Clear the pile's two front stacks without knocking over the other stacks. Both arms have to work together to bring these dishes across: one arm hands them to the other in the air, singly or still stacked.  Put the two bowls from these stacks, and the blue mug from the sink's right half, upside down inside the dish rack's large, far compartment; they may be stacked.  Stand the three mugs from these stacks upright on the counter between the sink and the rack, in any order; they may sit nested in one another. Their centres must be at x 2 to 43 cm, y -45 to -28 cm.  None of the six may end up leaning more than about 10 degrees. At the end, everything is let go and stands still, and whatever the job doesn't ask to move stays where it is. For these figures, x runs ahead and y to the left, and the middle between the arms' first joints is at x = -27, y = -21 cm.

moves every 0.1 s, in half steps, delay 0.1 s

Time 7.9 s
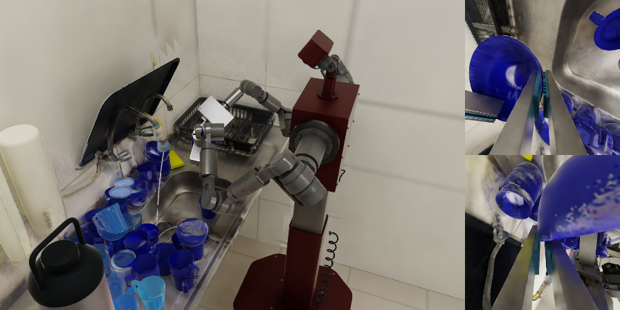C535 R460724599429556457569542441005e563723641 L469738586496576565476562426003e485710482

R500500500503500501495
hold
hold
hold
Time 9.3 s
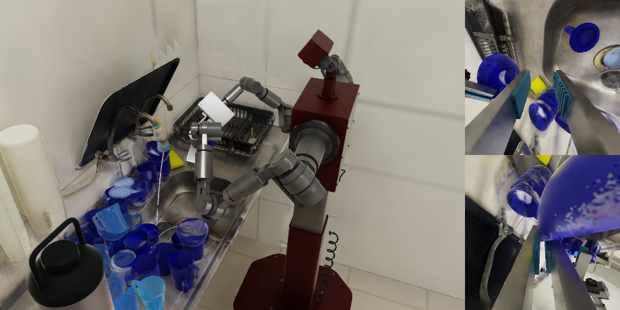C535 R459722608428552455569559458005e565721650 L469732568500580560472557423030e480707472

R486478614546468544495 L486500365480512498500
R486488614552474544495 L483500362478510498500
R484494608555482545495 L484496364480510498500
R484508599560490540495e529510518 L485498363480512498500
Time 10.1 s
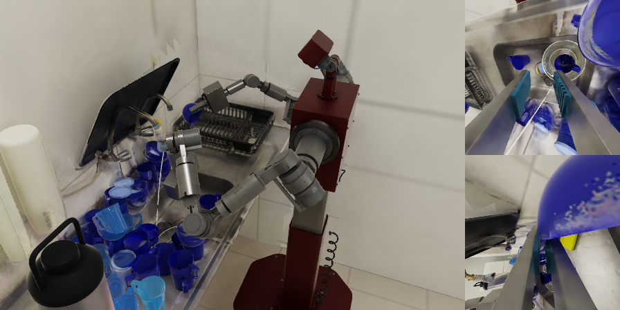C535 R452724655409535476518584552005e580722666 L462732505510595529457531415030e478695437

R501566582572508518495 L487522367484510498500
R509574585573510509495 L489530382486508497500
R514582587574512502496 L492532400490506496500
R515576580568510496496 L494524431493502499500
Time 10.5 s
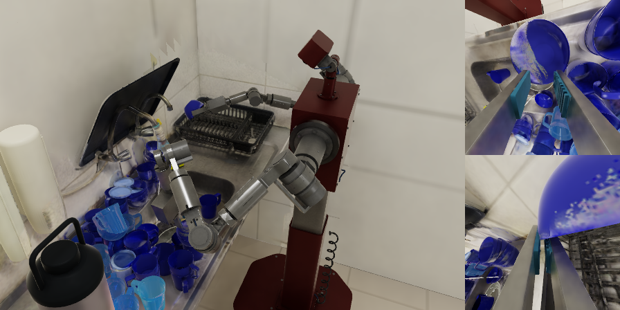C535 R453737672406533499517550585005e587727665 L460737482514597519451523416030e482692424

R517568569560510493496 L496518458496500500500
R513546547539506495496 L499510481
R509530527524502495496 L500502496
R504514516512502497496
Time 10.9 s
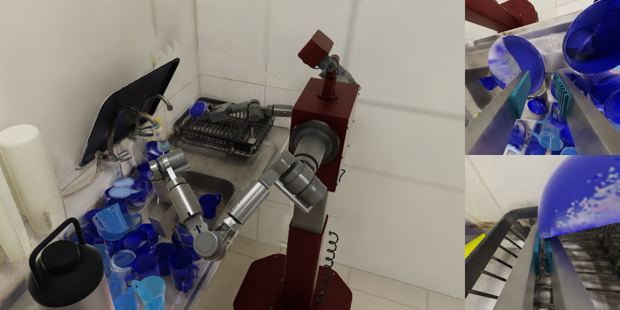C535 R457749686408534517523514596005e591731661 L459741474515598516451522416030e485692419

R501504502
hold
hold
hold
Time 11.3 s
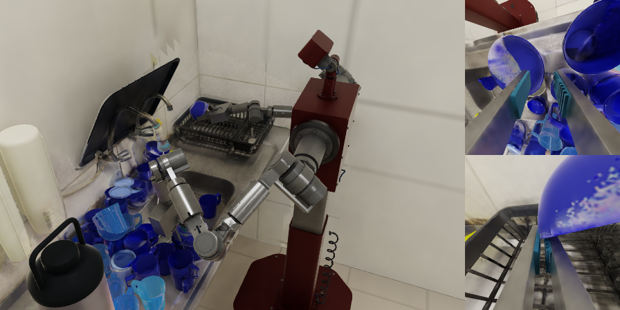C535 R457750687408534519524510597005e590732659 L459741474515598516451522416030e485693419

hold
R491514495 L501512502
R483526490498502501496 L503524501
R479536487498504501496 L505538502
R481546484497504499496 L507546506
R489534489 L506536504499502498492
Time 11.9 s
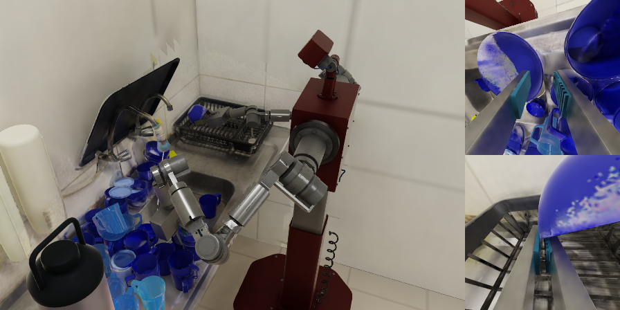C535 R454757685408534521526511596005e587733655 L460747475515598516451521415030e486695418

R496518495 L503520503499502498492
R500508500501500502514 L501508502500500500475
R501502502500500500505 L500502500500500500477
hold
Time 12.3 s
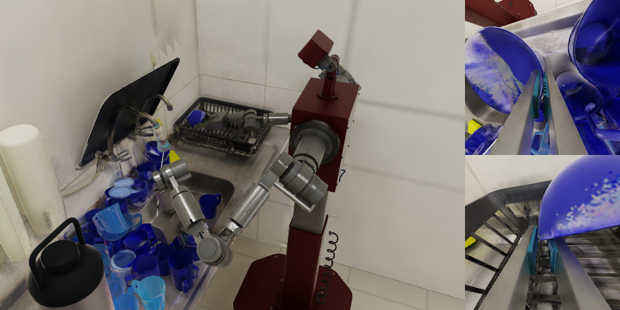C535 R453760684408534521526512596012e586734652 L460750475516597516450522416003e487697418

hold
hold
hold
hold
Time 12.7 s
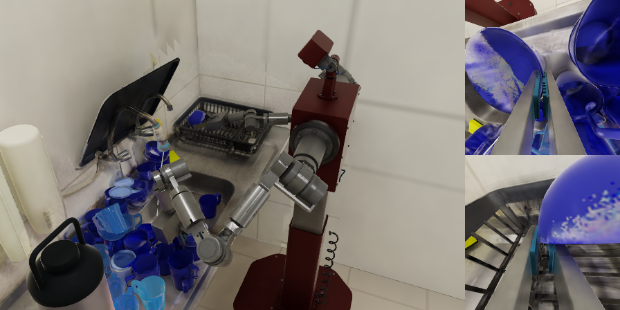C535 R453761684408534521526512596009e586734652 L460750476515597516450522416003e487697419

R502502499499500498500 L500492500
R502504499500500496500 L500484500
R504508498498500490500 L501472513503498501498
R507514497495500483500 L500462526
R513510495497500482500 L500462554508498503498
